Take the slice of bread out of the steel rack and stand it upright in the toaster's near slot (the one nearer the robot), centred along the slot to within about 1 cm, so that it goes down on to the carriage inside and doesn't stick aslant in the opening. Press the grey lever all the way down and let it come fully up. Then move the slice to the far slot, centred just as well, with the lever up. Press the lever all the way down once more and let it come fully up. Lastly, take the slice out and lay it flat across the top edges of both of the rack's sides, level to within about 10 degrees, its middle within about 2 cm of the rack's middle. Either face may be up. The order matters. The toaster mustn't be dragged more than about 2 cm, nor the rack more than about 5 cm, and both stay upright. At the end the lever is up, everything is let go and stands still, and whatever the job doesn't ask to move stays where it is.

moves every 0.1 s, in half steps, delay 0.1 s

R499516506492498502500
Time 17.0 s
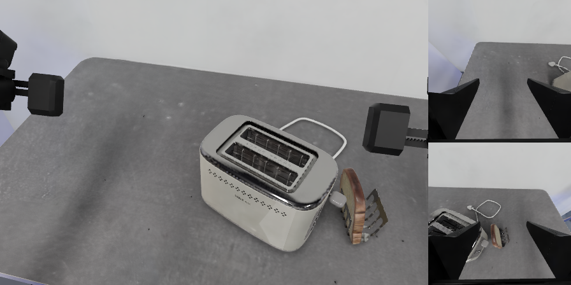C546 R576581338515563576598498483086 L424586366512564576599501484087

R500556516474490510500
R497602523452482524500
R497630521441478535500
R495628514440482543500
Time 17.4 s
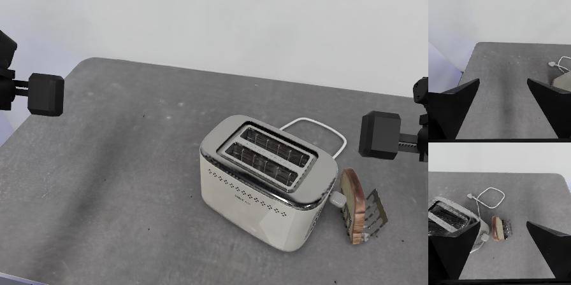C546 R576595341502580560599506490086 L424586366512564576599501484086

R495602503451486543500
R496562499468492530500
R498524500489498513500
R498504500
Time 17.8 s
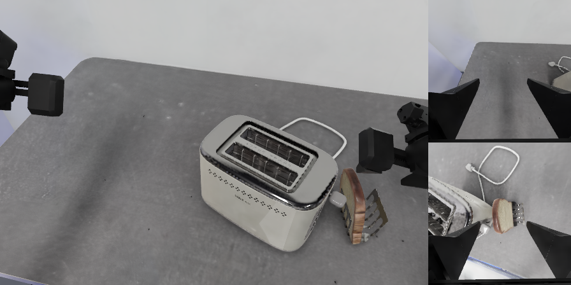C546 R575612341477591534596527492086 L424586366512564576599501484086

hold
hold
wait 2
R498508507
R496520509504500499500
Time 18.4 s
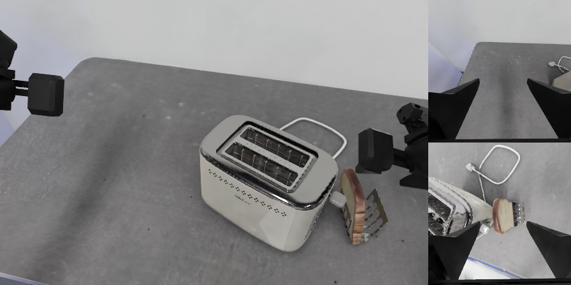C546 R575613341476591534596528492086 L424586366512564576599501484086

R493524512
R495524512506500499500
R495524512506500499500
R493526512506498499500
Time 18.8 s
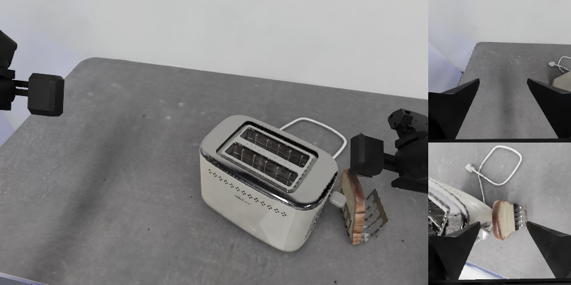C546 R573618344477590537596527493086 L424586366512564576599501484086

R493524512
R497524511504500499500
R500526510
R500526510502500500500
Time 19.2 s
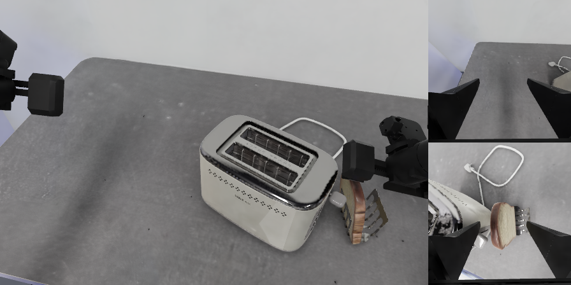C546 R573622346477589539596527495086 L424586366512564576599501484086

R504526507
R506526507
R515516501503502495488
R519504495503500489488
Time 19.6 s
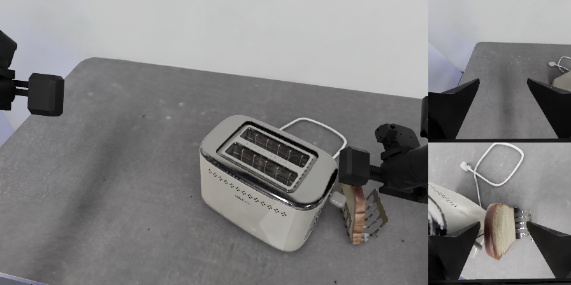C546 R573627347478589540596527495081 L424586366512564576599501484086

R524496490504500485460
R526494490504498485460
R526496488503498485460
R526494490503500485461
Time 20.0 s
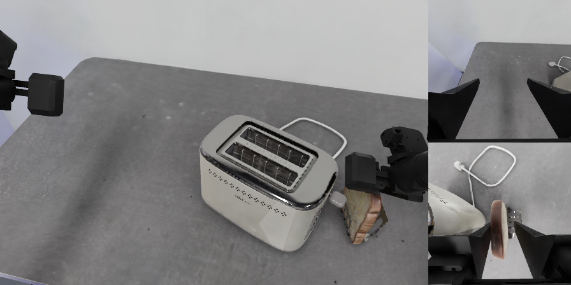C546 R578627345486589543598518496028 L424586366512564576599501484086

R515496494502500491483
R506498499501500496492
R500498498500500500494
R500498500500500500494
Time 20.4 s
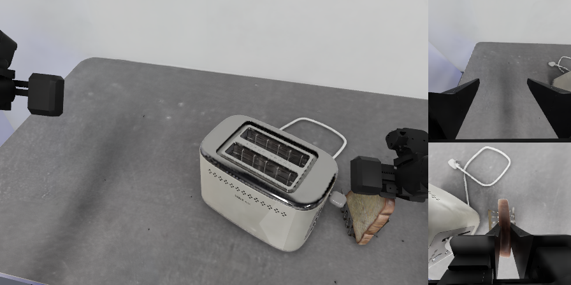C546 R581626344490590543599512496007 L424586366512564576599501484086

R500478500500500500494
R500456498
R500432498
R500418498
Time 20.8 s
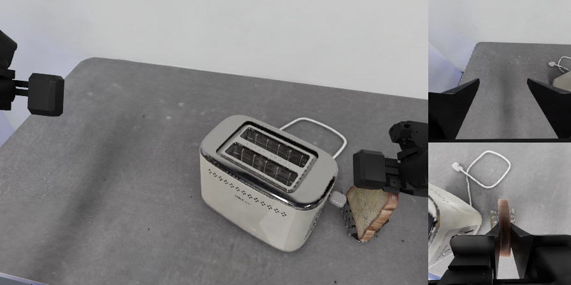C546 R581621344490590543599513496007 L424586366512564576599501484086

R497402497503498497494
R493394498507496496494
R477390499513490493494
R463390499514482490494
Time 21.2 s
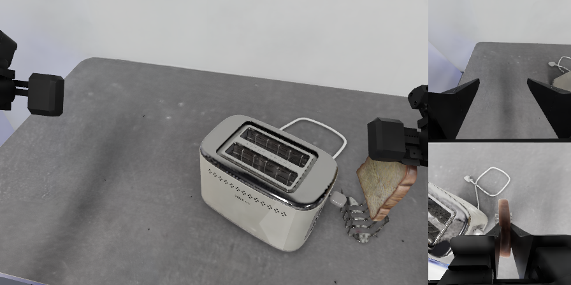C546 R580601344491588546599511499007 L424586366512564576599501484086

R444396499516474488494
R438400499515470486494
R440420498513472487494
R448436496512476489494
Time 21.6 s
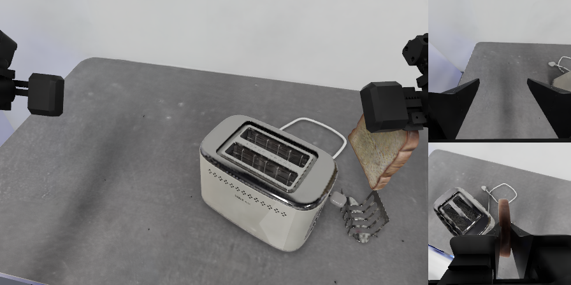C546 R569580344489583554598502518007 L424586366512564576599501484086

R471468499505488495494
R490488500
hold
hold
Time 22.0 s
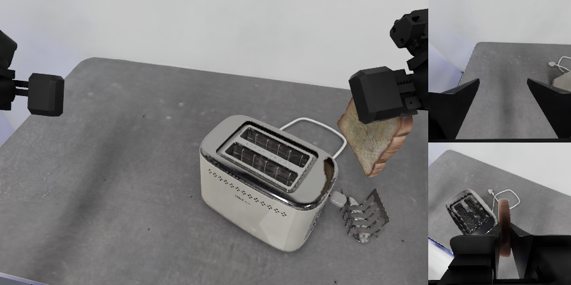C546 R563574344487582556597498526007 L424586366512564576599501484086

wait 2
R483500504501490496494
R436502509502470489494
R379506509502444481494
R342506501505428476494
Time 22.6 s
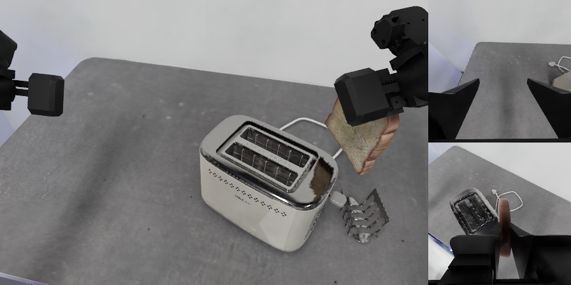C546 R555574345483582554592493539007 L424586366512564576599501484086

R332506487506424474494
R353506478507432478494
R405504480505456486494
R463502490503482495494
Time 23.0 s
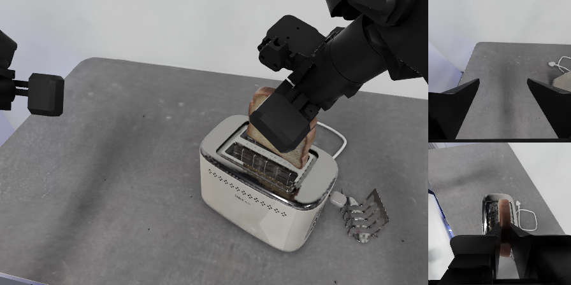C546 R524576342471584546561479577007 L424586366512564576599501484086

R496500499
hold
hold
hold
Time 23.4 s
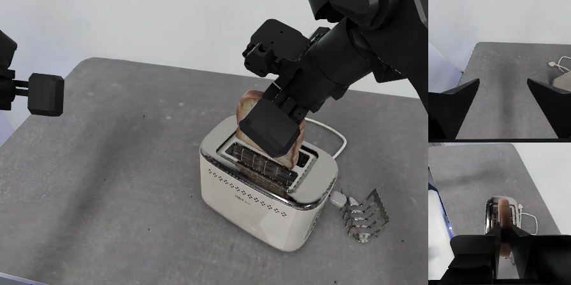C546 R522576341470584545557478579007 L424586366512564576599501484086

hold
R494506501496500499494
R490514502492498500494
R493524504492498500494
R496526507494500499494
R498526509492500500494
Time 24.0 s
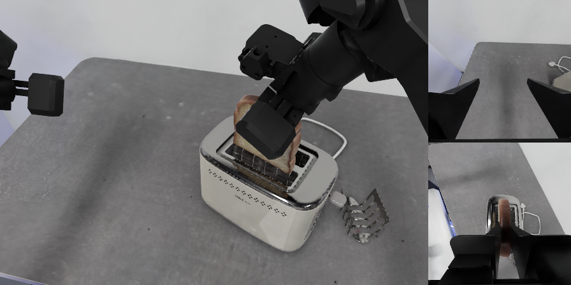C546 R520579342470586541556481580007 L424586366512564576599501484086

R498526509492500500494
R500526510490500500494
R503526512488500503494
R503524512489500505494
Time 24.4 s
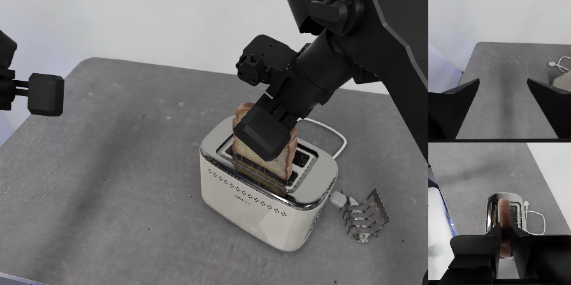C546 R520584344470588536557486581007 L424586366512564576599501484086

R502524510489500505494
R500526508490500502494
R502526508492500502494
R499528506494500501494
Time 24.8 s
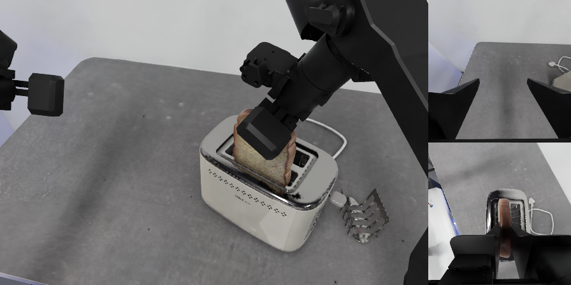C546 R521589345468590530558494581007 L424586366512564576599501484086

R499528504496500499494
R499528504496500499494
R499526502
R499526502496498501494
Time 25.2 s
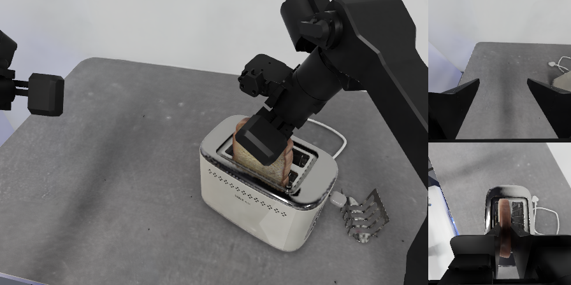C546 R521595346468591527558496582007 L424586366512564576599501484086

R500526502
R501528504497500503494
R499528502
R500528500
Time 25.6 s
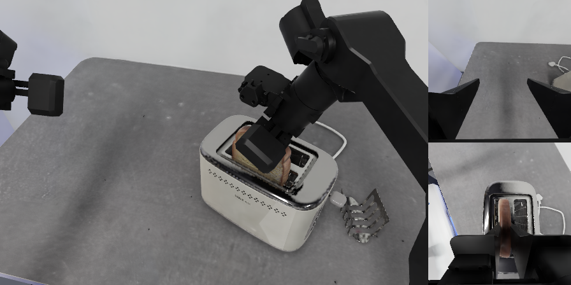C546 R521600347467591525557498582007 L424586366512564576599501484086

R500526500
R498526500
R498526500
R500514500498500500540
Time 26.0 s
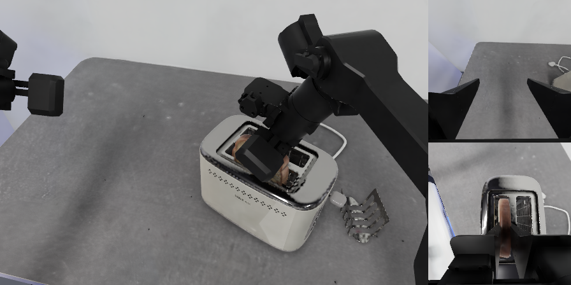C546 R521605347467591525557499582007 L424586366512564576599501484086

R500504500498500500540
R498498499500500500538
R500500500500500500517
R512492491502502501500
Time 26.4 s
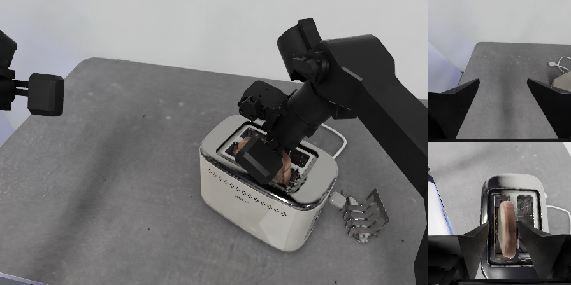C546 R521606347466591525557499582052 L424586366512564576599501484086

R527480483504506501500
R537470475506508501500
R540464472507510502500
R537470475506508501500
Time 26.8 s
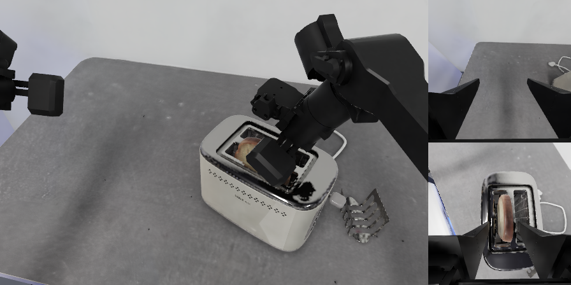C546 R526602343467590529561497579052 L424586366512564576599501484086

R528474479504508501500
R514486488
R505496497
hold
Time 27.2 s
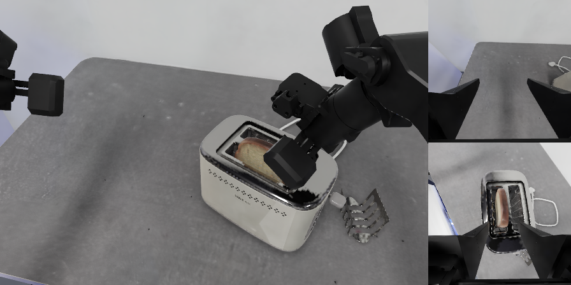C546 R531597340468589533564495577052 L424586366512564576599501484086

hold
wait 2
R510502498
R521504495504500501500
R528504495504502501500
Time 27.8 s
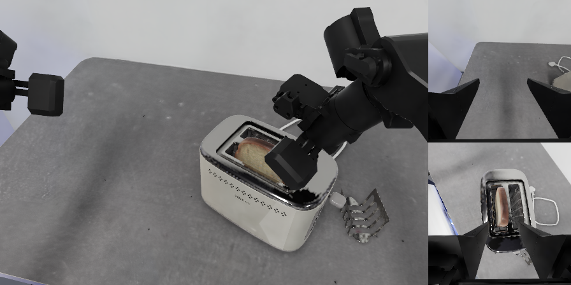C546 R533598340468588533565495576052 L424586366512564576599501484086

R528504497504504501500
R528502495504504501500
R528504495506502501500
R528504495506502501500
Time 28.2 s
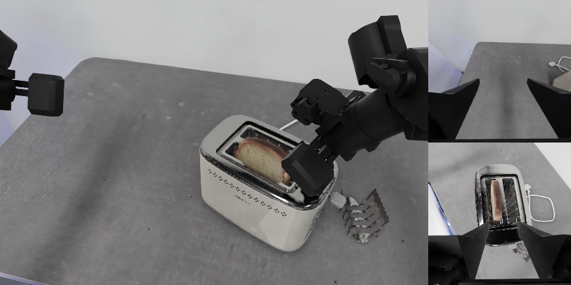C546 R538598339468587537566493574052 L424586366512564576599501484086

R528504495506504501500
R528504495504504501505
R528506497504504501505
R526504496506504501531
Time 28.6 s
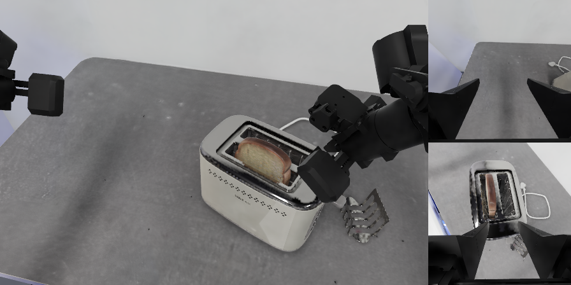C546 R544599338468585541568491572055 L424586366512564576599501484086

R528504495506506501528
R528504497506506501515
R526506498506504501500
R528506497506504501500
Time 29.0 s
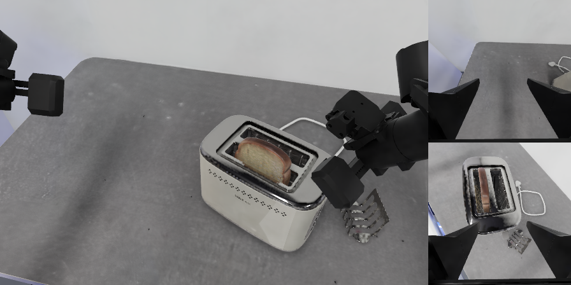C546 R550600337469583546571488569085 L424586366512564576599501484086

R528506497506506501500
R528508497508506500500
R526508498508506500500
R526508498508506500500
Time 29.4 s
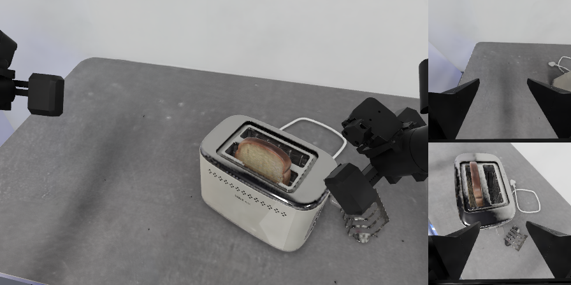C546 R555602337471581551574485566084 L424586366512564576599501484086

R529508499508508498500
R527510502508508498500
R525512500508508500500
R525512502510508500500
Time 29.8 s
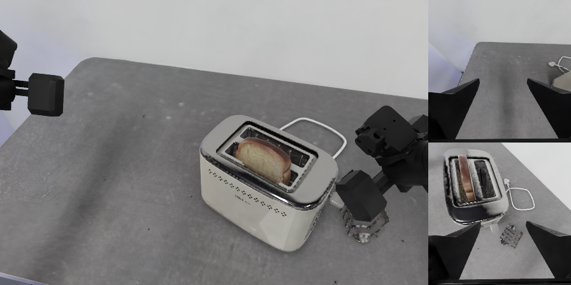C546 R560604337474578557577481561084 L424586366512564576599501484086

R526512504512508499500
R524516505513510501500
R522518507513510501500
R518520508513510501500
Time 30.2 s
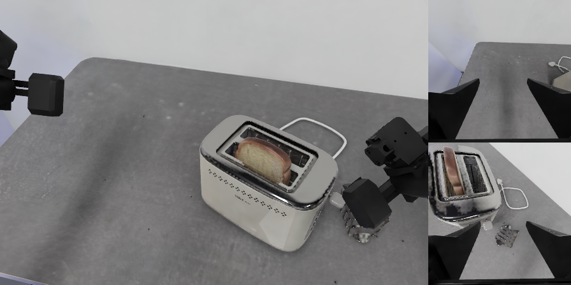C546 R565607338478573565581477554084 L424586366512564576599501484086

R515520511513510501500
R511522512513508503500
R509522510515508504500
R505524511515510504500
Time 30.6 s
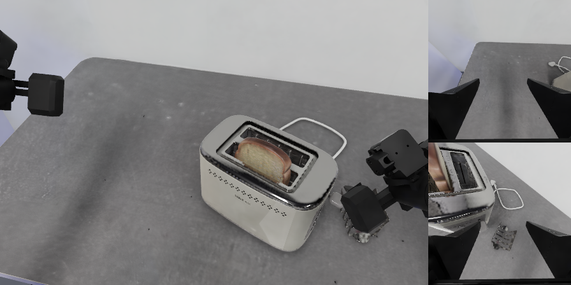C546 R568611340482567572584473546084 L424586366512564576599501484086

R500524510514510507500
R500526508514508507500
R499526506514508507500
R499526504507504504500
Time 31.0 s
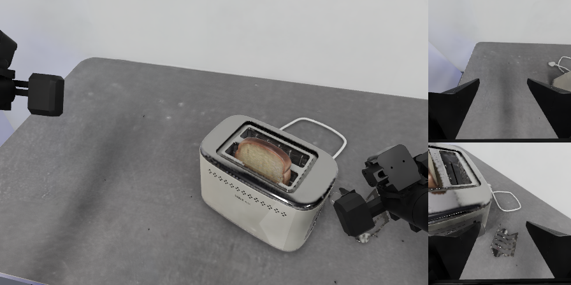C546 R568616342484558580588472538084 L424586366512564576599501484086

R499528502
R500528500
R500528500
R500518500
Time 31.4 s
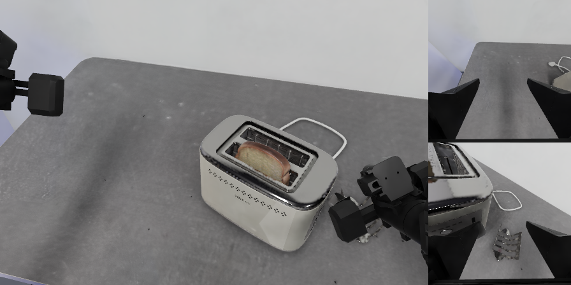C546 R568622342484556581589473536084 L424586366512564576599501484086

R498518500
R500520500
R501520498
R502518500
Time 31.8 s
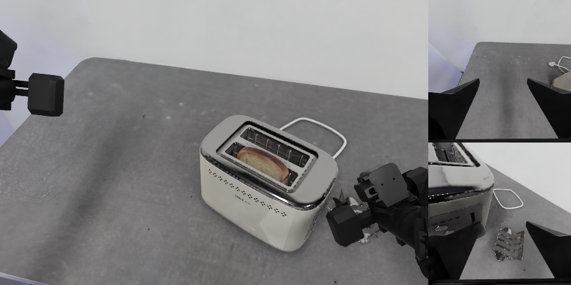C546 R568625342484556581589473536084 L424586366512564576599501484086

R500518500
R500520498
R500514500
R500514500
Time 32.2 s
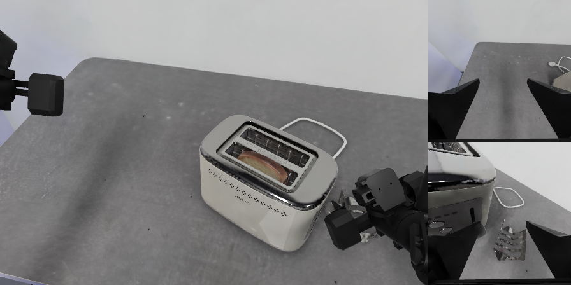C546 R568628342484556582589473536084 L424586366512564576599501484086

R500516498
R500514498
R500514498
R500514498
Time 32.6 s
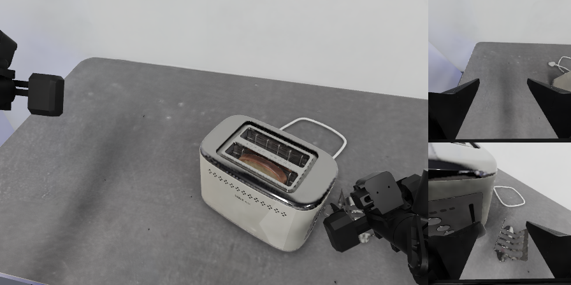C546 R568630342484556582589473536084 L424586366512564576599501484086

R500512498
R500512498
R500514498
R500514498
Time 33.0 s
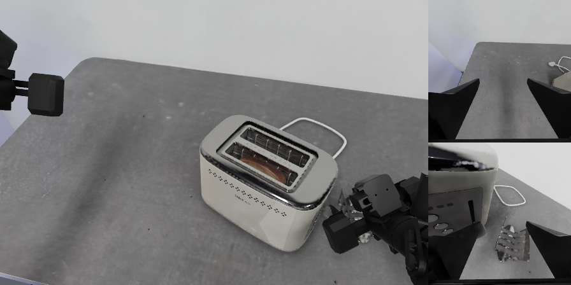C546 R568631342484555582589473536084 L424586366512564576599501484086

R500514498
R500512498
R500512498
R500514498
